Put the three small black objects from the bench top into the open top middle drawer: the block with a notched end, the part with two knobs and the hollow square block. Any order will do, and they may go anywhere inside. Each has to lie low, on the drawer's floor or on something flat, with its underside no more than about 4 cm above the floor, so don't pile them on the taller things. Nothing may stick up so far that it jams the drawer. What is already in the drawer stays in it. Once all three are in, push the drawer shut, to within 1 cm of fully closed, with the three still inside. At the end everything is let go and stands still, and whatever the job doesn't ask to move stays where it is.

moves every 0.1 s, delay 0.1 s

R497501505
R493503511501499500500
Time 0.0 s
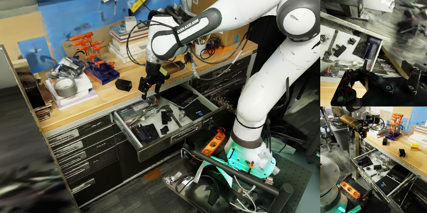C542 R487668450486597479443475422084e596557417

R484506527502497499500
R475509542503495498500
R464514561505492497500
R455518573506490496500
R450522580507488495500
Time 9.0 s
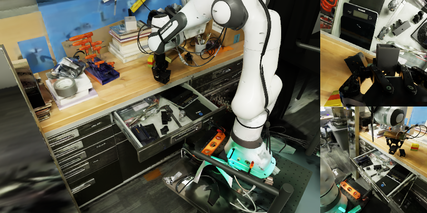C542 R501692524502600499445500416045e566565447

R593513467501520502490
R592515467501520501490
R590516468501518501490
R589516470502516500490
R579524474502513500490
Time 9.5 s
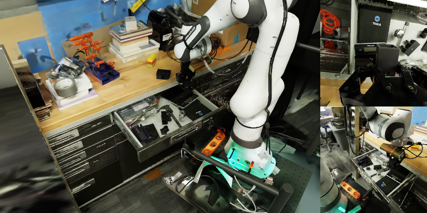C542 R535699516500600498425499434045e580559440

R568532476502510500490
R546545481502505500490
R530555486
R515555492
R509554496500497499490
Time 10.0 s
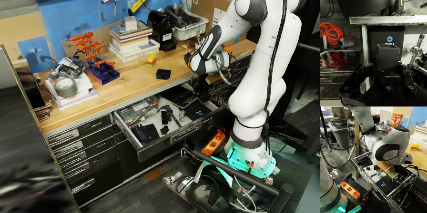C542 R556713510499600500416499445045e583560441

R505543499499496498490
R502534500499496498490
R501522503500496499490
R501515505500496500490
R501509505500497500490
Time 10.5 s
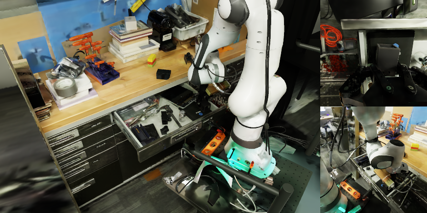C542 R558726508500600499416500445045e573565452

R501506505500497500490
R500504505500497500490
R500504504500496500490
R500503504500496500490
R500503504500497500490
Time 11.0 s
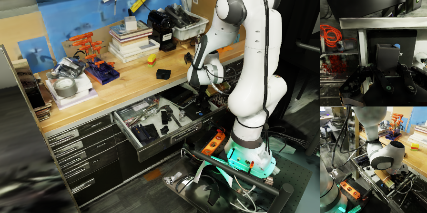C542 R558728508500600499416500445045e572566454

R500502504501497500514
R500502504501497500513
R500502503500497500513
R501502501500498500508
hold
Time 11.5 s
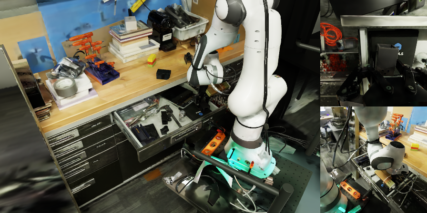C542 R558728509500600500418500443058e572566455

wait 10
R500494500
R500489500
R500481500
R499474499
R498462497
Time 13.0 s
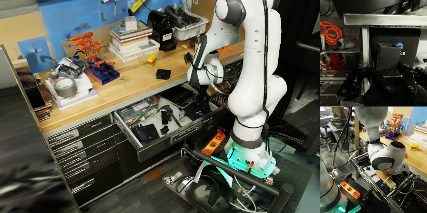C542 R558727510500600501418501443058e573566454

R497453495
R488440498499497501500
R480432501499494501500
R467426510499486501506
R458424518499481500506
